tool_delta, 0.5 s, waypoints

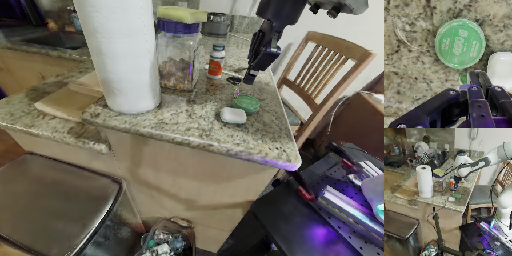R 144 152 356, -11 99 1, -12 0 -99, 6. Camera 238, 4 66 75, 100 -6 0

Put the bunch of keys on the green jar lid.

R548482515500498499494
